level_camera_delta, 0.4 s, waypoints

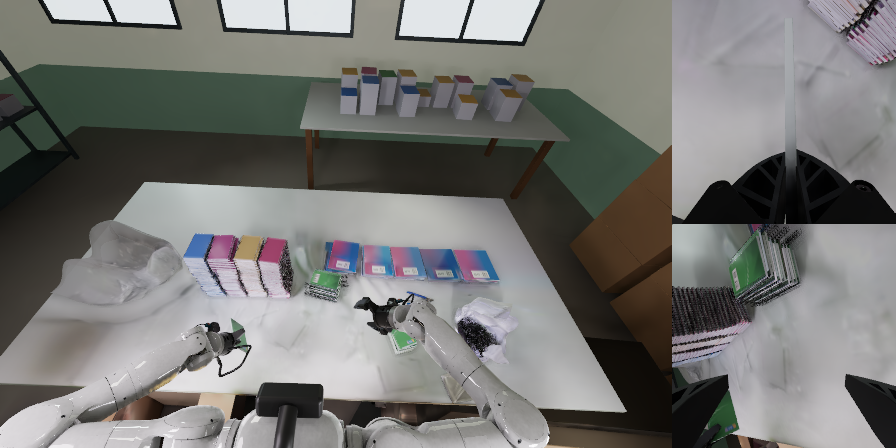R 130 980 463, -59 71 38, 60 71 -38, 89. L -328 1054 394, 16 89 42, 80 -37 47, 6. Camera 1206, 2 72 69, 100 -3 0

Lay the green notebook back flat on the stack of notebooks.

R435493483500499500501 L616485529510545480494
